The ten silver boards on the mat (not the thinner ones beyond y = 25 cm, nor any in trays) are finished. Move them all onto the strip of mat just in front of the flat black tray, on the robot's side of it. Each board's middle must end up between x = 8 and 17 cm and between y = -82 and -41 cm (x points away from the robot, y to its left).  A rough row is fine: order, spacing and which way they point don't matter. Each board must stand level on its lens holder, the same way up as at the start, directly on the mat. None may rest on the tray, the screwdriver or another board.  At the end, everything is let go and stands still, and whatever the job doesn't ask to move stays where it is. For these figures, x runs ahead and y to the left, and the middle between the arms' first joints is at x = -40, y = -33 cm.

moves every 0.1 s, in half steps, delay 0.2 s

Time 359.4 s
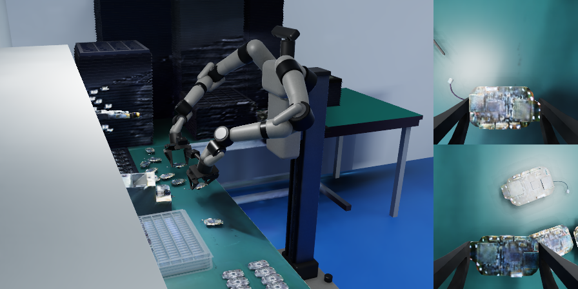C520 R459694708514591460407499464065e500608791 L482695656476590535581498558065e571613622

R460498558501512498490 L455498560
R459496560501512498490 L454500562
R462496557501512498490 L454498562497498501490e455538535
R464498557501512498490 L455496560e456538539
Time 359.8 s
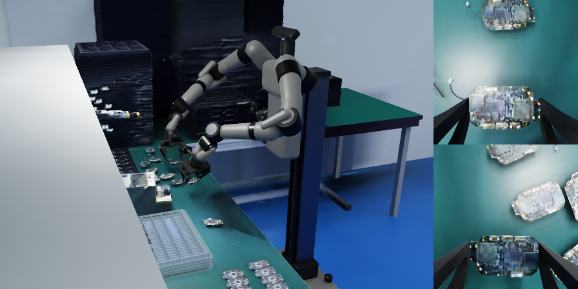C520 R452695719511591459404499471065e502607795 L474695668476590535580498560065e562619627

R464498557501510498490 L455498565501496503490
R464498559501510498490 L458502563
R462498557498512499490 L455500560499496502490
R463496555498512499490 L454498562
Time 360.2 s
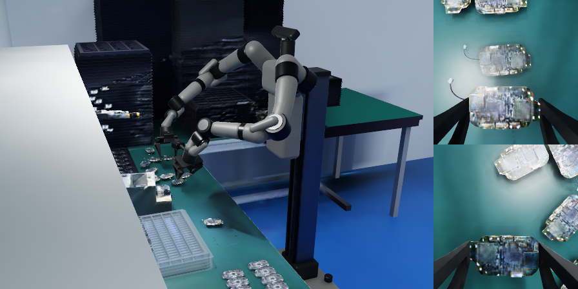C520 R445695730508591459402499478065e504605798 L465695680475591534579498561065e554626635

R464498557501512498490 L453496564499498502490
R464498557501512498490 L453494564497496501490
R463496555501510498490 L456496563
R465498555499508497490 L455496565
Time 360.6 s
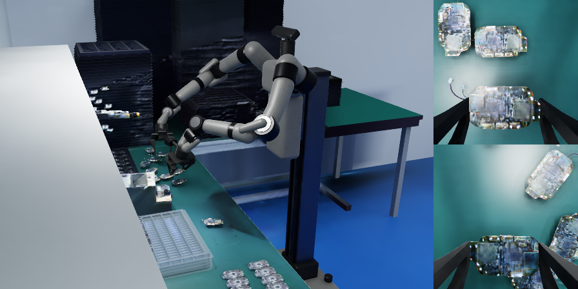C520 R437695741505591458401499487065e504605799 L457695692474590534577498564065e545630644

R463500555498508499490e503518503 L456496563499498504490
R466502553500508500490e501520503 L456496563
R475518546 L458506561
R480526537 L464516551
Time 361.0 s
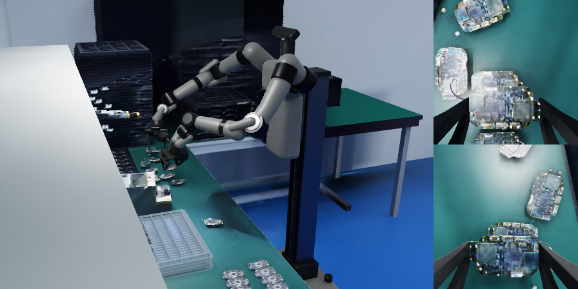C520 R429694753501591458400498494065e504607800 L449695704473591533576499565065e536631655

R485526524499502497490 L468516541
R486520514 L474512535499498502490
R491510507 L483506524
R498510499 L489510513
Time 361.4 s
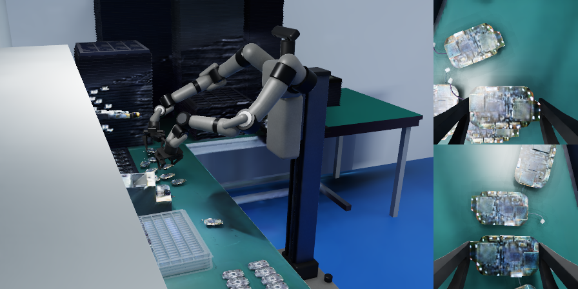C520 R424699761501591458400499496065e503612798 L443699713474591532576499565065e530630665

R499514496 L493518502
R499514496 L497522497
R503514499 L498516499
R501508496 L496510501
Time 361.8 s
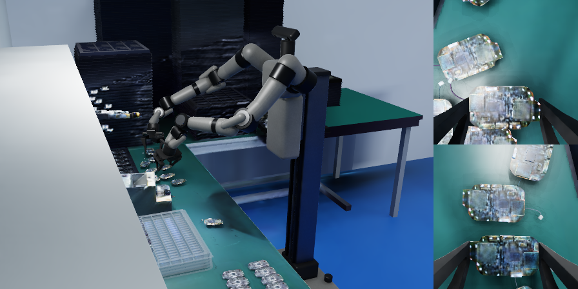C520 R423702762500591458400499496065e503614796 L442702715474591532575499566065e529630669

R499506497 L496508501
R499504497 L494508498
R499504497 L494508498
R499504497 L496508501
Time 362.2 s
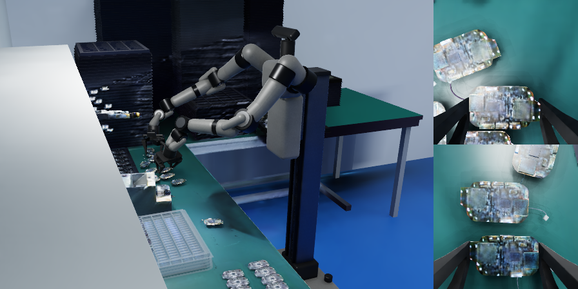C520 R424704762501591458400499496065e502616795 L442704715474591532575499566065e529631670

R499504497 L497506501
L496504499
L494500498
L494500498
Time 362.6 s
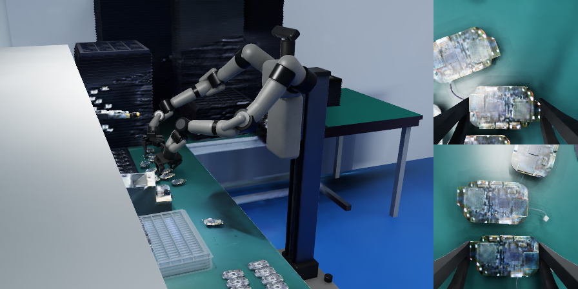C520 R423705762500591458400499496065e502616794 L442706715474591532575499566065e529632671

L496500499
R502500501501500498519 L496498499499500502519
R502500501501500498519 L496500499499500502519
R502500501501500498515 L498500499499500502515
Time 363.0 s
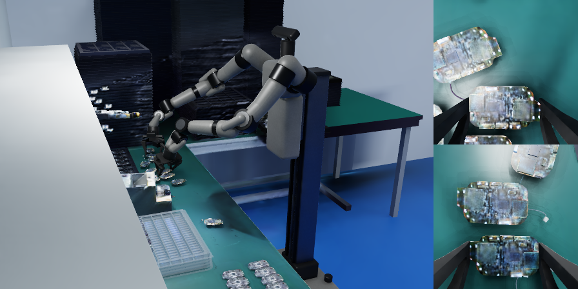C520 R423705762501591458400499496066e502617794 L442706715473591532575499566066e529632671

hold
hold
hold
hold
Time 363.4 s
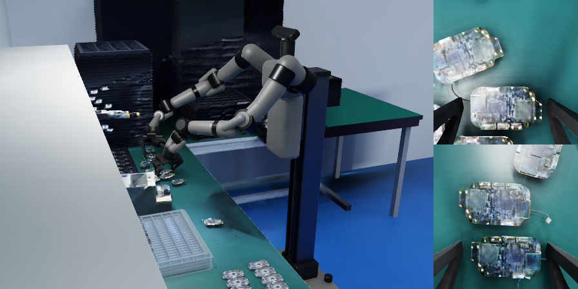C520 R424705762502591458400500495082e502617794 L441706715472591532575500566082e529632670

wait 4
R497492501 L503488497
R497486501 L504474495
R499476504 L512460483
R495464507 L518450473
R501458498 L529462451501496498472
R509460488499496502500 L537480435501492498472
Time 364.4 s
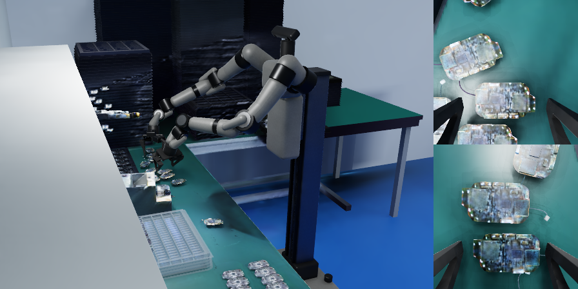C520 R424703762502591458400500496082e502615795 L442699714471590532575500566082e531632666

R511460481 L543496424499490497483
R512472473497494501500 L545504425501486498500
R513480464497490501500 L541502428503484499500
R518488456497488501500 L542506430503482499500
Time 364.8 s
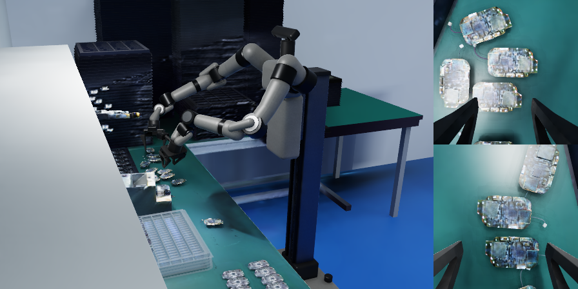C520 R426696760504590457400501493082e504611798 L448693704469590531573501569053e537633655

R520492450496486501500 L545508429503482499500
R520492452496486501500 L546508432503482499500
R520492452495486502500 L546508432503482499500
R522492446495484502500 L546508432503482499500
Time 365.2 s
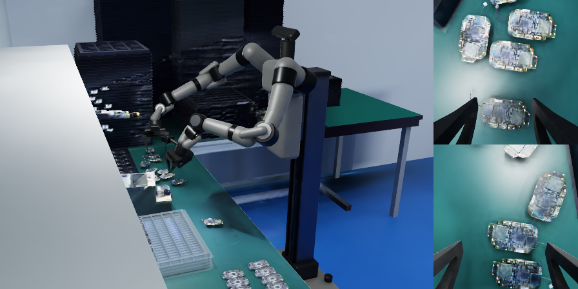C520 R429694752507590456401501486082e504609799 L455692690464589529564501577053e548637646

R521494448496482501500 L546508434503482499500
R519494447496482501500 L546508434501482498500
R522494444494482500500 L547506436503484499500
R524494445494482500500 L547506436503484499500
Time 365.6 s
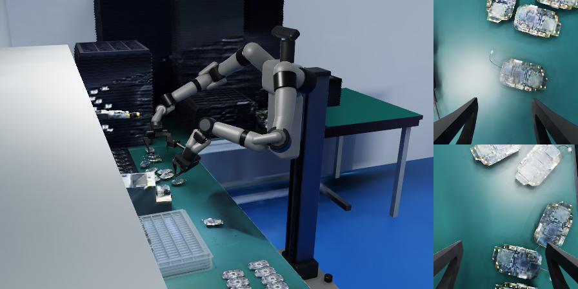C520 R433694744511589455403500477082e503610798 L463692677459587525554501584053e559641640

R526494448496482501500 L546508434503482499500
R526492446496482501500 L546508438503482499500
R524492445494482500500e498516489 L546506438503484499500
R524492445494482498500e496518488 L546508438503484499500
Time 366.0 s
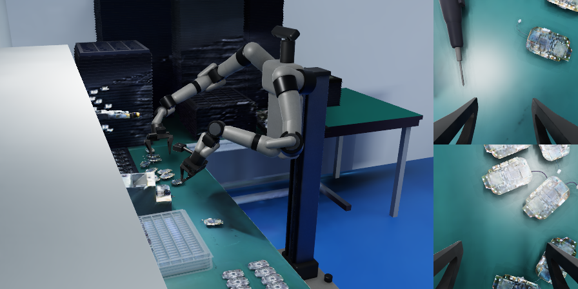C520 R437693735516588454405500468082e502611796 L470691664454586521543501590053e570643637

R524494447494482498500 L546506438503484499500
R527500448494482498500 L547506442502484501500
R527498448494482498500 L545506442502484501500
R527498448496482499500 L545508442503484499500e551494489
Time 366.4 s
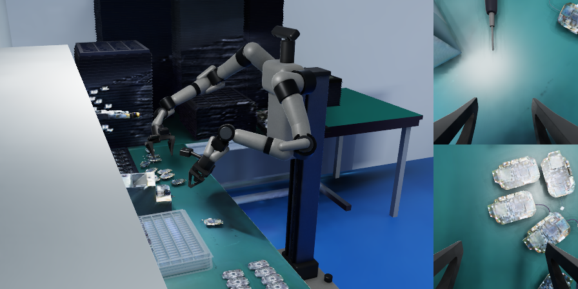C520 R440692725522586454409500458082e501613793 L478691650451585516532501595053e581645635

R526496448496482499500 L542506443504484501500e548490490
R527496448494482498500 L541502440501484503500
R525494449494482498500 L543504441502484501500
R522494451496484499500 L543506446504486501500
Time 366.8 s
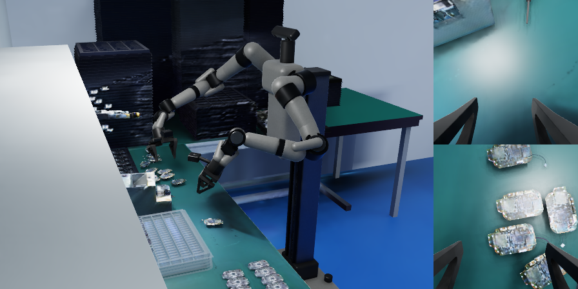C520 R445691716528585455414500448082e500616789 L485691637447584510520500598053e591645634

R522494451496484499500 L539504446503486503500
R525494449496482499500 L540504449504486501500
R525498449496484499500 L539504450506486502500
R525498449496484499500 L538502448504486501500
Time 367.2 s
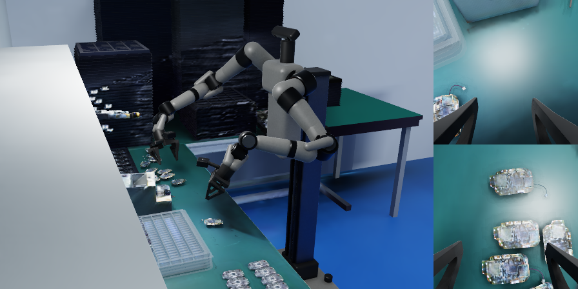C520 R449691707534583456420501440082e498618784 L493690623445583503508502600053e599645635

R525500456496488501500 L536506449504490501500
R522502463497492501500 L531508456504494501500e525484494
R517504470 L526508463e522482491
R512502473 L521506471503498499500
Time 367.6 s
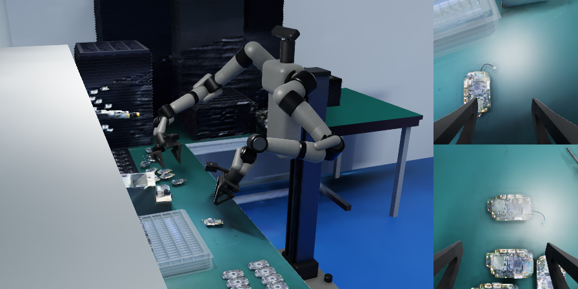C520 R453691699538582457425501434082e497620779 L500690612443582498498501600053e605645636

R511502474497496501500 L517504476
R506500483e502512494 L509502488
R507504488 L501508492
R508508495 L496512492504500501500
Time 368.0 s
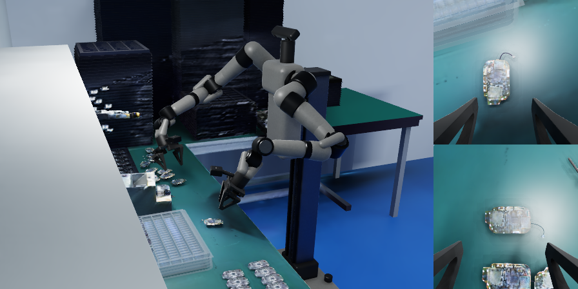C520 R455692694539582458426500433082e497621777 L504691606443582497496501600053e608643635

R510512495 L497512490
R509510493 L496508492
R507508492 L495506492
R507508494 L496506492
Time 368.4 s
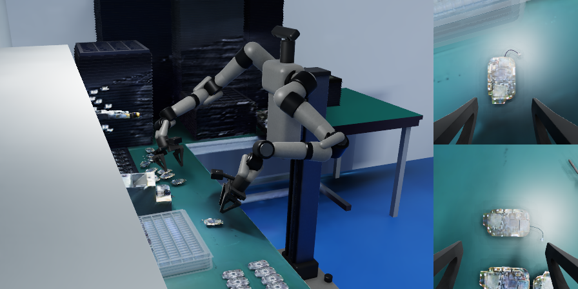C520 R456692693539582458427500432082e498622776 L504693604443582498495500600053e608643635

R506508496 L495504496
R504508495 L492504497
R504508495 L494506500
R504506495 L494502498
